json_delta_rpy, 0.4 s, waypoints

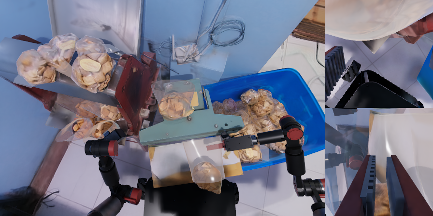R 345 -34 100, -13 89 -44, 23 -41 -88, 8. L 389 389 -41, 28 -3 -96, 59 -78 20, 70. Camera 211 132 895, 35 4 -94, 4 -100 -3

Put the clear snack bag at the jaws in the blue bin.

{"right": {"position": {"x": -10.8, "y": -2.1, "z": 21.2}, "rotation": {"roll": 0.1, "pitch": -0.4, "yaw": 0.0}, "grip": 0.03}, "left": {"position": {"x": 0.0, "y": -0.4, "z": 0.0}}}
